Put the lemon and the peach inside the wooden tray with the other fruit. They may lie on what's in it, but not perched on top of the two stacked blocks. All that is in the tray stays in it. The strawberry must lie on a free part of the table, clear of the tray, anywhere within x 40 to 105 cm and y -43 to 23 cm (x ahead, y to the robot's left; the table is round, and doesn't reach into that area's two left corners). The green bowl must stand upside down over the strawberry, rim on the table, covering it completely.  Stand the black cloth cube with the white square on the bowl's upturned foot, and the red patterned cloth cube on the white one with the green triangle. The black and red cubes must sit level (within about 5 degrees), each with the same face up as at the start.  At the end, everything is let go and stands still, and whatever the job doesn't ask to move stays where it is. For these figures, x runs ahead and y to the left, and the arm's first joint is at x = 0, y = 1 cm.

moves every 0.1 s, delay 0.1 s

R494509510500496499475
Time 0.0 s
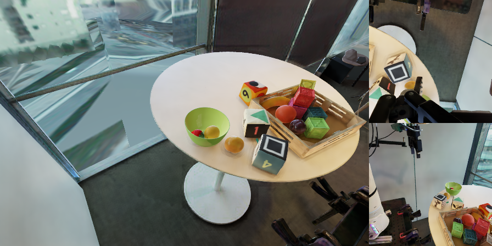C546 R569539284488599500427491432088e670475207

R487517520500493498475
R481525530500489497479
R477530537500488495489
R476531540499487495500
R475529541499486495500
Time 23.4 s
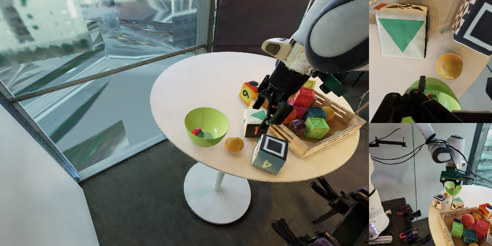C546 R556593343478598501496500400080e624462262

R483516495500502502500
R488517497
R491518498
R493518498500500501500
R492517498
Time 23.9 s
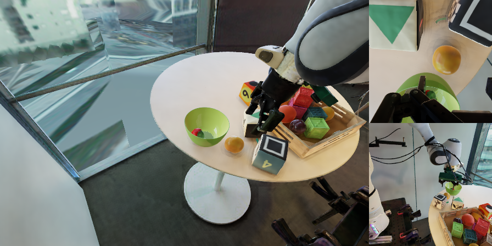C546 R552596342476597502495500400080e621463264

R492516498
R493516498499500501500
R493513498
R494511499
R495508500
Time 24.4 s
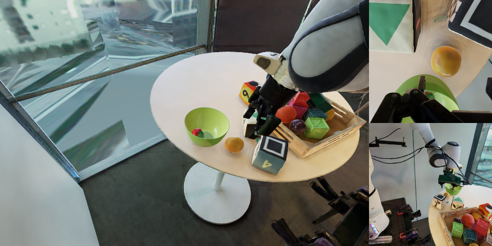C546 R551600341474597501495500400080e620464266

R495506500
R495506500
R495506500
R495505500
R495504500
R496502501
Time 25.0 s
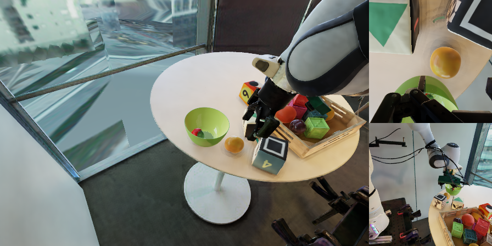C546 R550601340474597501495500400080e619465267

R498500502
R499499503
R500499502
hold
hold
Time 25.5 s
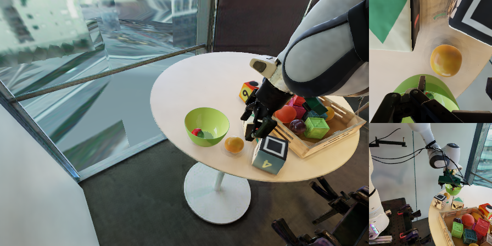C546 R549602341474597501495500400080e618465268

hold
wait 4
R501503500500497500500
R502506502500494500500
R503508503500492500500
R503509505500492500500
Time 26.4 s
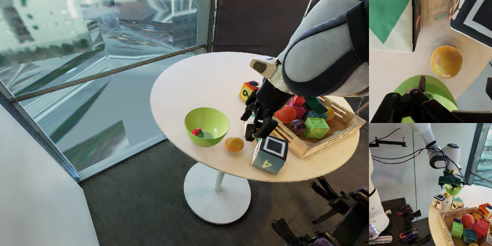C546 R550603341474597501497500400080e618465268

R499517505500494500500
R496524504500496500500
R493532504
R490537504
R487539503
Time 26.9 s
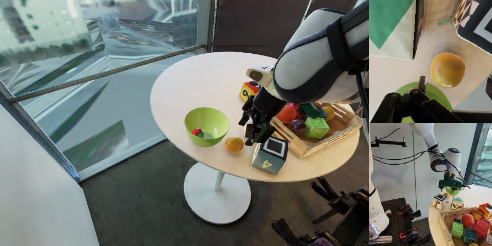C546 R550610341475597499503499400080e615468273

R486539503
R487534504
R488529504
R491518505
R493508505
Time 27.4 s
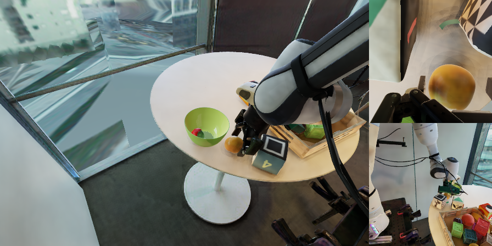C546 R547623341476597498503499400080e609474281

R495501504
R496498504
R497497503501500502460
R498498502501500502460
R499498501500500501460
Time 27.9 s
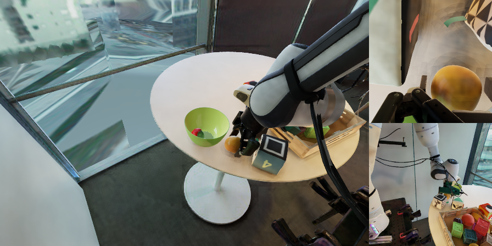C546 R545624342475597499503500400072e607476283

R500499501500500501460
R501500500500500500460
R501501500500500500460
R501501500500500500460
R500500499500499500460
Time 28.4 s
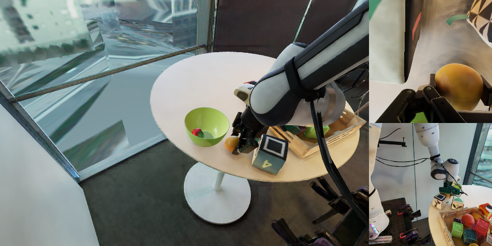C546 R545624342474597499503500400056e608476284

R500500499
R500500499
R501500500
R501500500
R504490500
R506479500
R510465500
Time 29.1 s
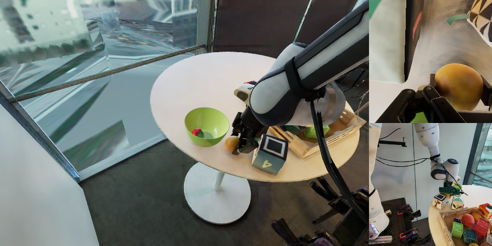C546 R545624342474597499504500400056e608476284

R514452499
R519443495
R522439492
R524439490
R524440489498501498490
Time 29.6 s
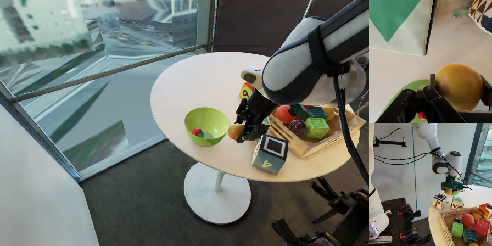C546 R547610345472596500505502400056e614470276

R521457488498502497490
R517473488498502497490
R513487488498502497490
R511495489498502497490
R509497491498502497490
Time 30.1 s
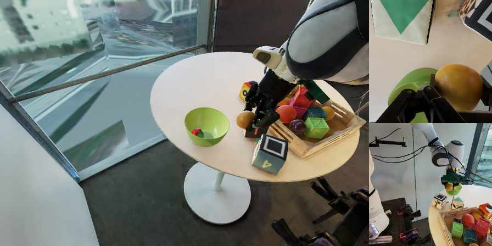C546 R550598344472596500505502400056e620465267

R508496492498502498490
R506494494
R504494495
R502495497
R500497498
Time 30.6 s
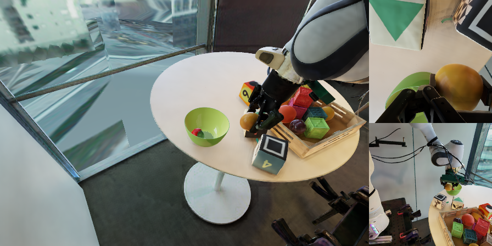C546 R553597343474597499503500400056e621464266

hold
R498501500
R499502500
R499502501
R499502501
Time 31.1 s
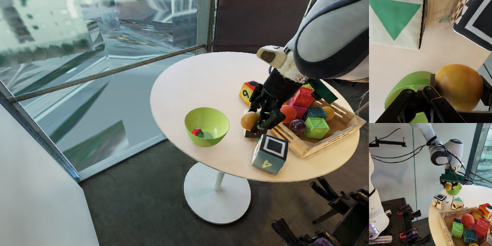C546 R553596342474597499503500400056e622463265

R499502502
R499502501
R499502501
R499502501
R513501505500504499490
R527501509499509499490
R540500512499513498490
R548499512500515498490
R551496512500516498490
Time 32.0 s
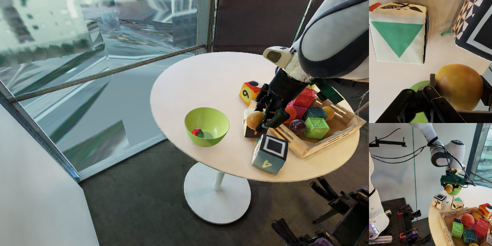C546 R559598345475597500495498400056e623463265

R552494511501516498490
R551492511501516498490
R551492510501516498490
R551493510501516498490
R551493510501516498490
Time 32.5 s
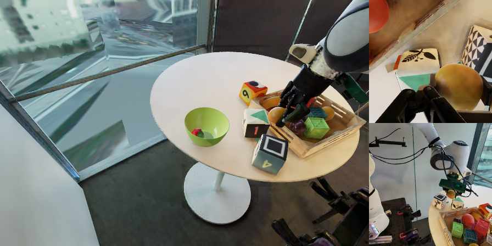C546 R578598350478598503475497403056e627462263

R551494510501516498490
R550494510501516498490
R550494511501516498490
R550494511501516498490
R550494511501516498490
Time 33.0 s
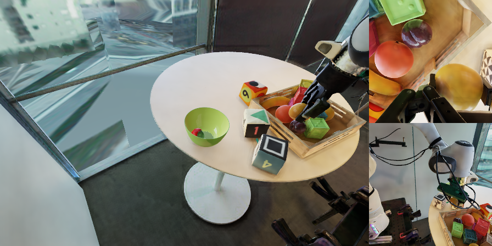C546 R596597354482598506456497410056e632461261

R550494511501516498490
R550494510501516498490
R549494510500516498490
R549494510500516498490
R549494510500516498490
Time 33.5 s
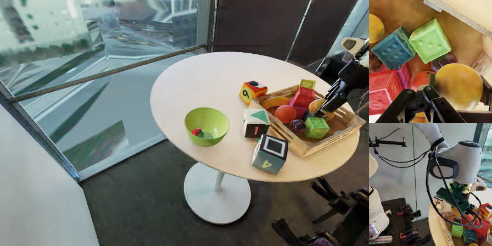C546 R613597359485599508440498420056e635461261

R549496511500516498490
R549498512500516498490
R549499514500516498490
R545510515500515498490
R541521516499513498490
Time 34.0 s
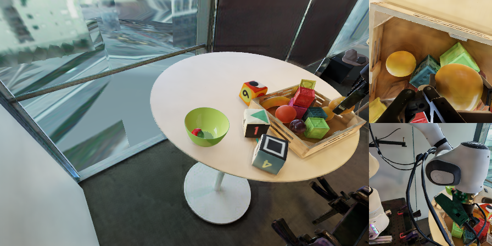C546 R632597362489599510423499436056e637461262

R537530516499512498490
R527539516500509498490
R518542515501506498490
R511541514501504499490
R507536513
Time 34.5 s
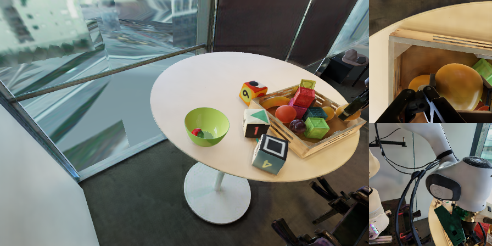C546 R643607363493599510416499446056e637464271

R505527513
R504521513
R504517512
R503515511
R503514510
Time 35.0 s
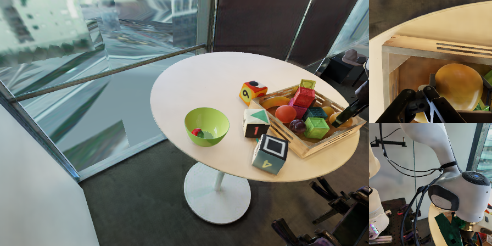C546 R644616364494599509415499448056e635467280

R503513510
R503513509
R503512509
R503511509
R503508509
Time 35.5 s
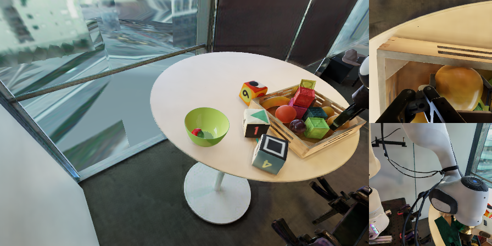C546 R644620364494599509415499448056e635469283

R503505509
R502503509
R502502509
R502502507
R502502505
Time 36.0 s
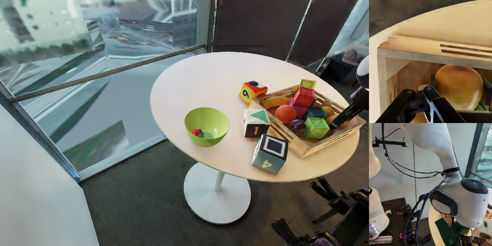C546 R644621365493599510415500447056e635470285

R501502502
hold
hold
hold
hold
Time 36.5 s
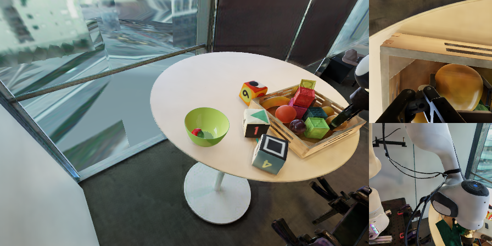C546 R645622366493599511415500447056e635471286

hold
R500499500500500500514
R500499500500500500511
R500499500500500500511
hold
hold
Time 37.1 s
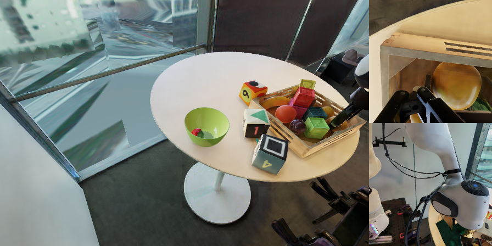C546 R645622366493599511415500447067e635471286

hold
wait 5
R500483499
R500467499
R499445498
R497427495
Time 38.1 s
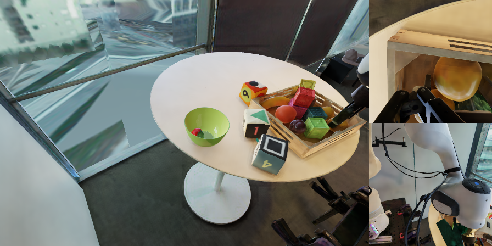C546 R646618368494599512416501446067e636469283

R480425491499497500491
R465430487498493500491
R453454483498490499494
R448476481497488499500
R449494481497488498500
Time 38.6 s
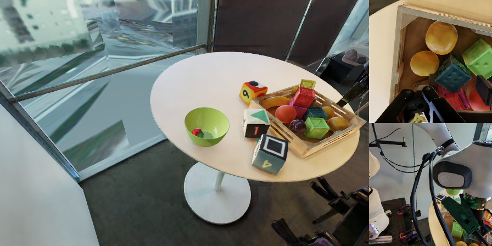C546 R639596369492599512420501440058e638462266

R463502483497491497500
R465504485497491497500
R464502486497490497500
R459501487497489497500
R467501488497491497500
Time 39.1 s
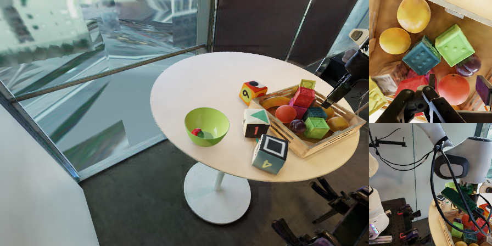C546 R620594366491599510431502428058e635461263

R465500489498490497500
R464500490498489496500
R459500491498488496500
R467500493498490497500
R465500494497490497500
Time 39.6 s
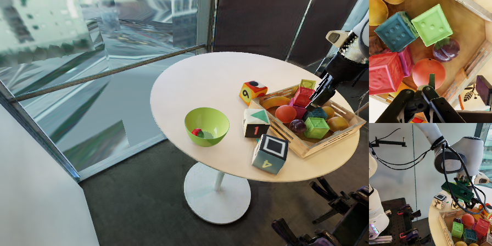C546 R605594362491599509442503418058e632461263

R464501495497489496500
R459502495497487496500
R467504496497490496500
R465505496497489496500
R464505497497488496500
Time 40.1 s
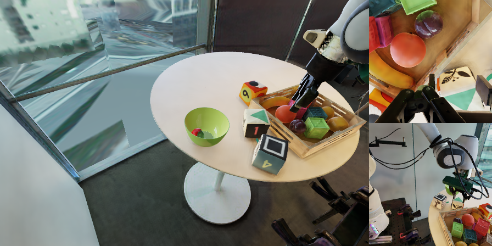C546 R590593360491599507454503411058e629462263

R459505497498486495500
R467505498498489496500
R465505497498488496500
R464505497498488496500
R459504497498486495500
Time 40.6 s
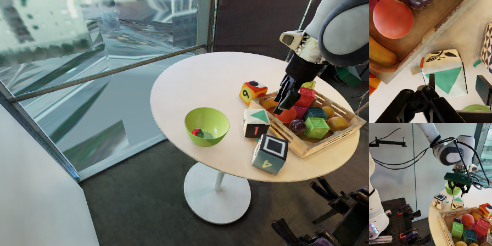C546 R577593359492599506465503406058e626463266

R467504498498489495500
R465505498498488495500
R463505499498487495500
R458505498498486495500
R466505499498489496500
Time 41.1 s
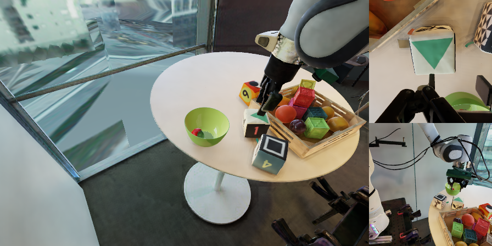C546 R561593357493600505481503402058e621465269

R465506499498488496500
R464506499498487495500
R458505499498486495500
R466505499498489495500
R464506499498488495500
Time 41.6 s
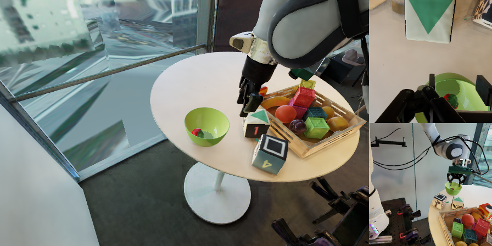C546 R546593355494600503496503400058e616468273

R462506499499487495500
R457506499499486495500
R465506500499489496500
R465507500499489496500
R468507501499488495500
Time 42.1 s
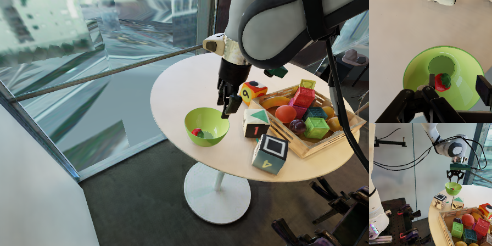C546 R531593353495600502511502401058e610472277

R468507501499488495500
R470507501499490495500
R475507501499491496500
R482510502500492496500
R488513503500493496500
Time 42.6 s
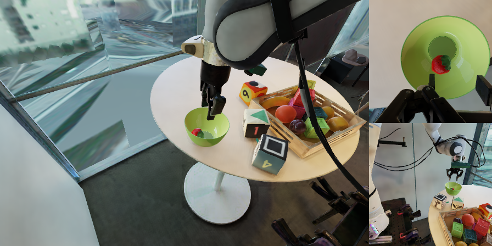C546 R520594352496600500523501403058e604476280

R493514502500494496500
R494514502500494496500
R495513501500494496500
R494512501500495496500
R494512501500495496500
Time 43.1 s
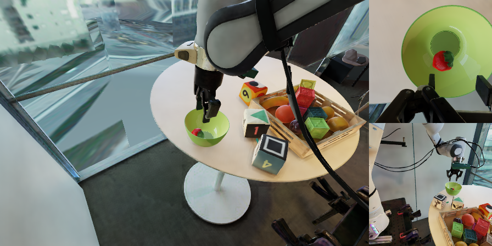C546 R517597352497600500529501404058e602479283

R496510501500496496500
R498507501500497496500
R499505501500498496500
R500504501500498496500
R501504501500499497500
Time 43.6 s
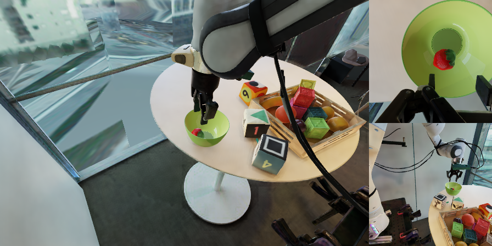C546 R516599352497600500532501405058e601480284

R501504500500499497500
R500504500
R500503500
hold
hold
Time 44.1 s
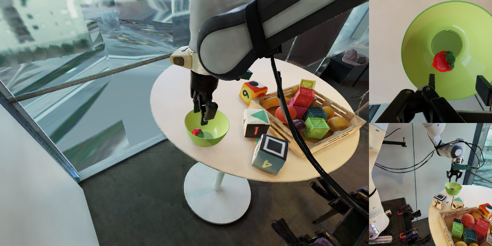C546 R516600352500600500533500406058e600481284

hold
hold
hold
R501501501500504500500
R501502502500508500500
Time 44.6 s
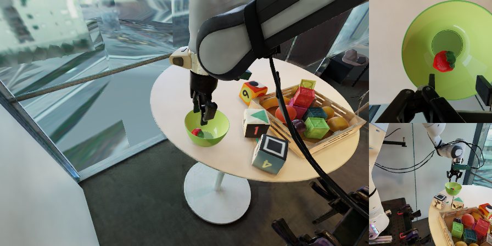C546 R516600352500600500533500406058e600481285

R502505503500512500500
R502507504500515500500
R502507505501515500500
R501507504501513500500
R499504503501509500500
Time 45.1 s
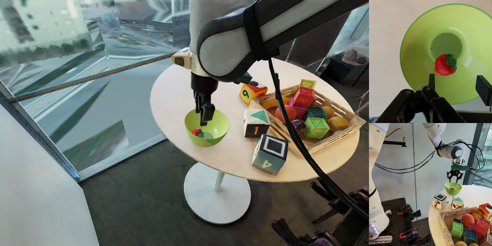C546 R517601353501600500518499402058e599482285

R498503503500505501500
R498513503
R498524502
R498535502
R496543503
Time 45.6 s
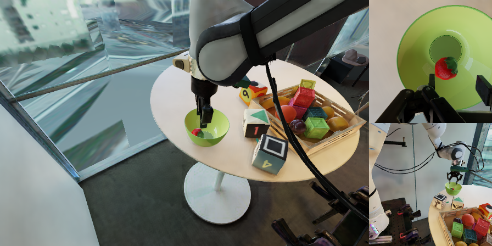C546 R517605353502600499513499401058e598483286

R496546504
R496545505
R496538505502500502500
R496532506503500502500
R496519506503500502493
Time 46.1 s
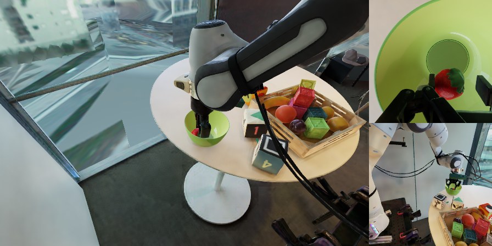C546 R518621352502600497513497401058e594490290

R496510506503500502493
R496503506503500502495
R497500506503501502500
R497500505503501502500
R498500505
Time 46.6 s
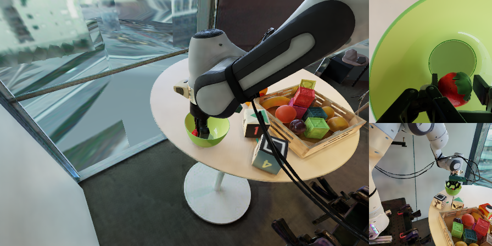C546 R517624352502600498513498401051e593492291

R499501503
hold
R501502499
R502501498
R502500498
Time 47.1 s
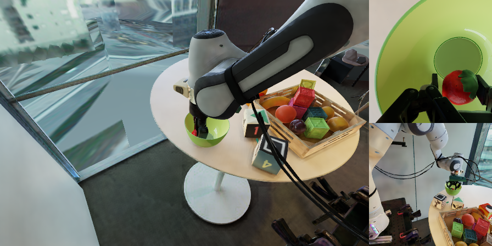C546 R516624354500600500512500401051e592492291

R502500499
R502499499499500500460
R501498499499500500460
R501498499499500500460
R501498499499500500460
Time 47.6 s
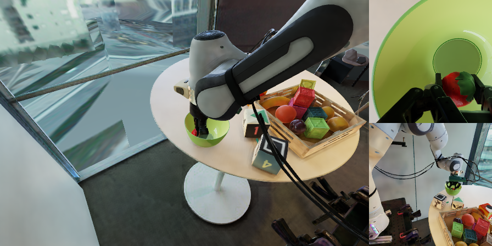C546 R516625354500600501512500401042e592492291

R501498499499500500460
R501498499499500500460
R501498499
R501498499
R501498499
R501498499
R501483499
R500468499
R500451498
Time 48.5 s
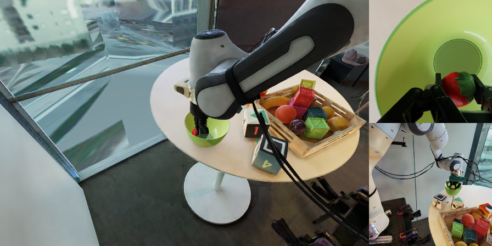C546 R517623354500600501512501401042e593491290

R500439497
R500433495
R500433495
R501454494
R500475495
